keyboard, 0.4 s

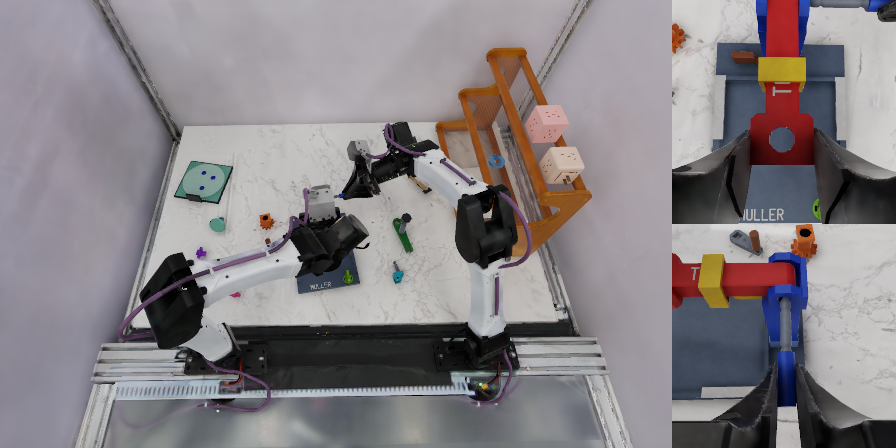R 18 804 559, -92 35 -16, -16 1 99, 12. L -45 807 444, -13 55 82, 98 -3 17, 41. Camera 953, -1 87 50, 100 1 0

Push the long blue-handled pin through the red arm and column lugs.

R> a1 x12 L> x41
